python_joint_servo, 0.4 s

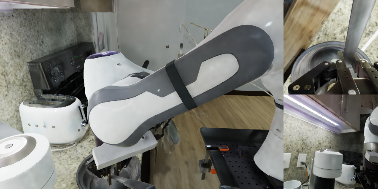R joints 76 48 -67 -118 57 125 35, 560 143 76, 1 3 -100, 85 53 2, 19. Camera 462 489 491, 4 -91 -41, -100 -5 0
arm.servo_j([1.332, 0.846, -1.163, -2.056, 0.995, 2.178, 0.603])
arm.gripper.move(0.019)

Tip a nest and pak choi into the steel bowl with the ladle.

arm.servo_j([1.323, 0.856, -1.145, -2.041, 1.034, 2.201, 0.619])
arm.gripper.move(0.000)
